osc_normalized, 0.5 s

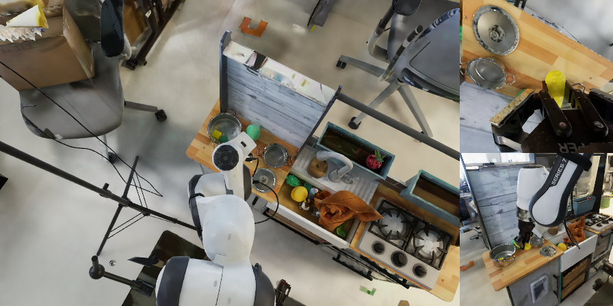R 668 252 107, 27 8 -96, -45 89 -5, 33. Camera 381 98 1311, 23 14 -96, 50 -87 0

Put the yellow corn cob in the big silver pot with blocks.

[0.346, 0.295, -0.011, 0.079, -0.051, 0.006, 1.00]
